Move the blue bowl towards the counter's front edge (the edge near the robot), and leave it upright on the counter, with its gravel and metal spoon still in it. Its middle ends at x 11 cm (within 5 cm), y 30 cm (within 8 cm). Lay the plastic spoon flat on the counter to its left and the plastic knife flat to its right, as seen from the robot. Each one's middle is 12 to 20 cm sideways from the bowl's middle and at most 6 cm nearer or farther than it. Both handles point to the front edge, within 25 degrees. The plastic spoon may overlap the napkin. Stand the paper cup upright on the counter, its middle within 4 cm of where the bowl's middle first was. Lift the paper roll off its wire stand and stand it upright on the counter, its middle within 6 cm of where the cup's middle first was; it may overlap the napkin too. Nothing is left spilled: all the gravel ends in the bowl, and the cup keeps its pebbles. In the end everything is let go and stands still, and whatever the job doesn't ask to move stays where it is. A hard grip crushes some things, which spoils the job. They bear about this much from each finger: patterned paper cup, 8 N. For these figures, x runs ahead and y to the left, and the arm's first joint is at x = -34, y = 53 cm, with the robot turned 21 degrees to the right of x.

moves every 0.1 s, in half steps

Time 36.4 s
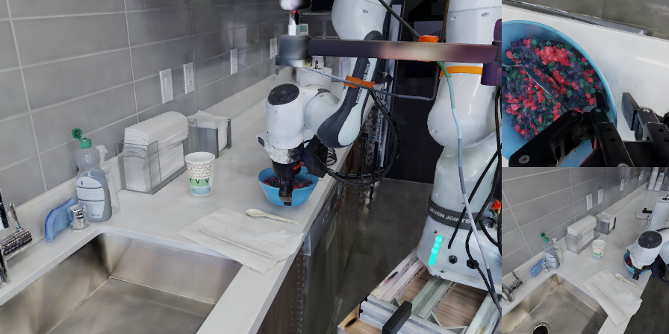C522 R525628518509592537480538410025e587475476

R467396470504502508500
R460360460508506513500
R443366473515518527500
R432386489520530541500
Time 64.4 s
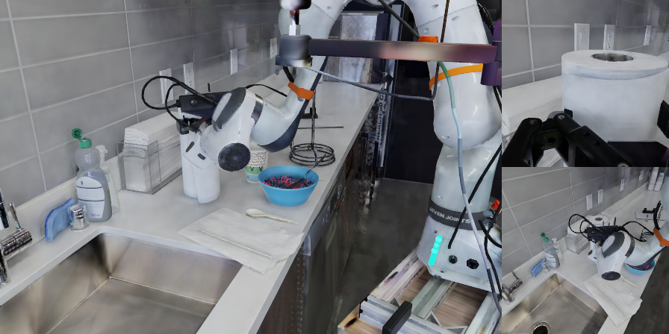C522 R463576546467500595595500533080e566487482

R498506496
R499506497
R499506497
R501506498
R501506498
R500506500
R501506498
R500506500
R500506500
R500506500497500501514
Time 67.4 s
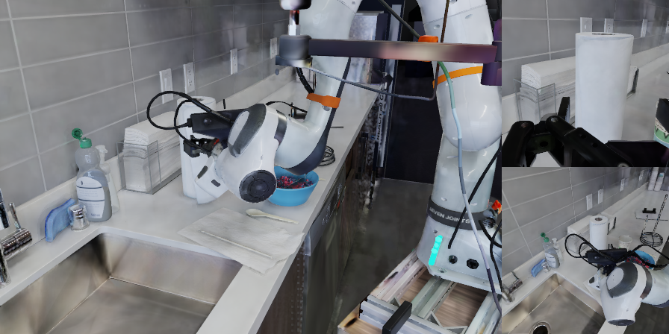C522 R474578510466502594594501534089e568483469

R514484500
R508490498
R502494497
hold
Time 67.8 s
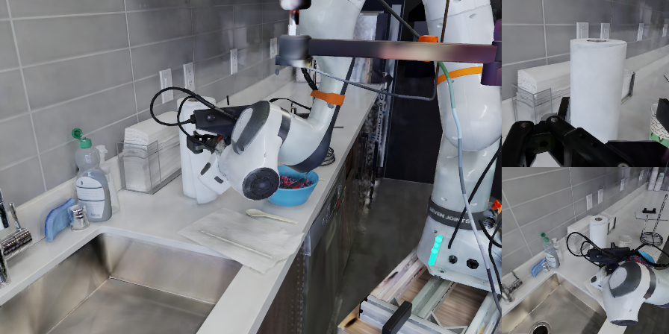C522 R476576510467501594594501533089e570481468

R498504499
R497504501
R496504502
R496504502
R497504501
R497504501
R496504499
R496504499
R496504499
R497504501
R497504501
R497504501
R497504501
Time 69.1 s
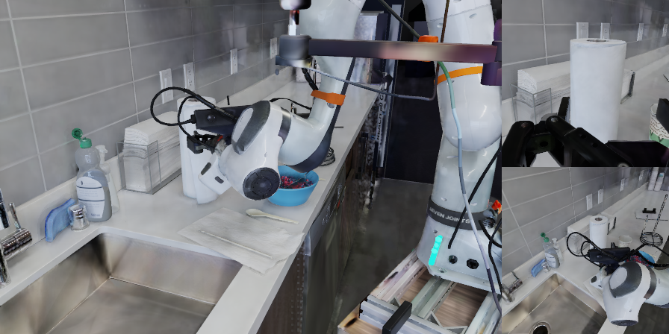C522 R476576510467501594594501533089e570481468

R497504501
R496502499
R496500499
R496500499
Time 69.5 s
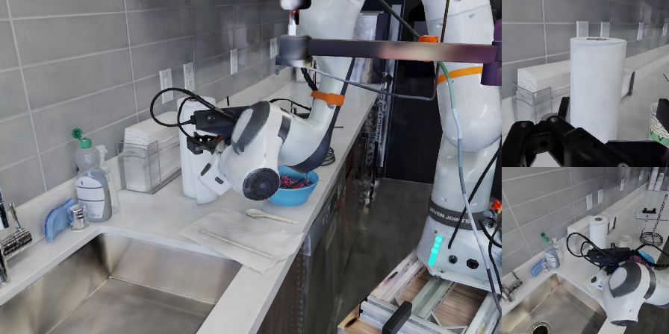C522 R476576510467501594594501533089e570482468

hold
hold
hold
hold
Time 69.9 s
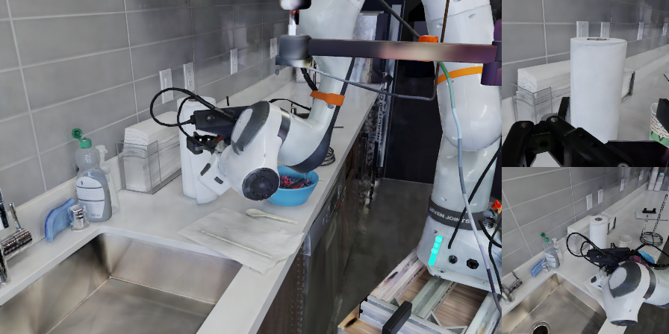C522 R476576510467501594594501533089e570482468

done
